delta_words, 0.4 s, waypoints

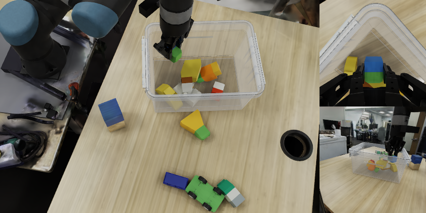R 37 670 458, 0 100 0, 68 0 73, 30. Camera 800, 0 92 39, 100 0 0

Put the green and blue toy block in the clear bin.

R down 31 tipaway 0 close 30
